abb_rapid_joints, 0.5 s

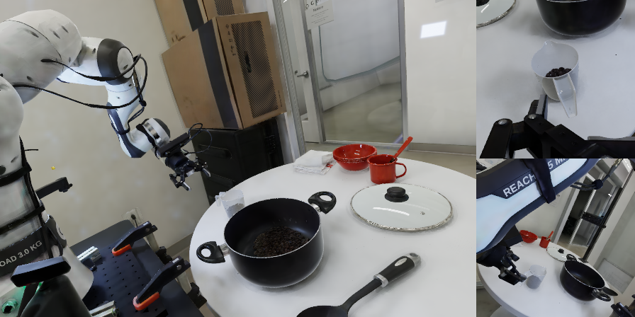R joints 35 63 18 -81 -52 86 -8, 460 284 132, 9 -85 -52, -98 0 -18, 88. Camera 119 -521 470, 52 79 -31, 76 -60 -24
MoveAbsJ [35.3,63.0,18.2,-80.6,-52.4,86.2,-8.2], vmax, fine, tool0;
g_MoveTo 88.4;

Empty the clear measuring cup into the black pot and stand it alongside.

MoveAbsJ [40.4,70.4,15.7,-73.0,-58.6,81.9,-20.9], vmax, fine, tool0;
